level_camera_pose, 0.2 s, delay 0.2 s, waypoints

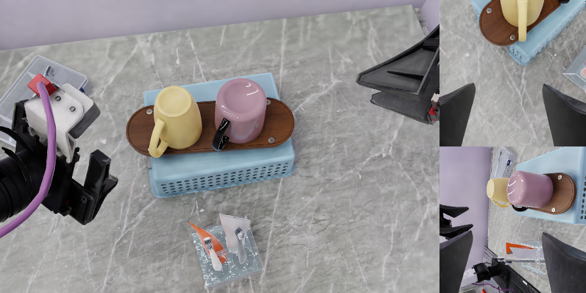R 208 430 268, -74 37 56, 53 83 15, 80. L -178 489 179, 43 63 65, 82 2 -57, 79. Camera 743, 0 92 39, 100 0 0
R552608317426537556553583515080 L455622295543563565582502443079

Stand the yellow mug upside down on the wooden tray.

R552608317426537557553583515080 L454623291544564562582499442080
